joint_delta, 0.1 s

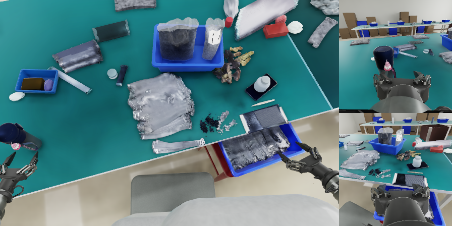R joints 82 -73 -85 115 4 -28 -80, 286 -453 174, 74 32 -59, 39 -92 -1, 89. L joints 109 -58 -83 -99 -35 14 38, 321 586 160, 90 -4 -44, -4 -100 0, 89. Camera 116 24 1035, 37 -2 -93, -5 -100 0

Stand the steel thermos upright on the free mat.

L485521499545495490511500
